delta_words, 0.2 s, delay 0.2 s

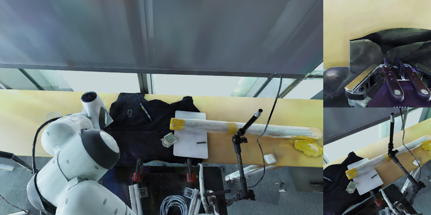R -334 988 429, -4 100 1, 5 0 100, 23. Camera 1029, 0 87 50, 100 0 0

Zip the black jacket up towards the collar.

R left 13 down 1 tipnear 1 tipright 2 close 23
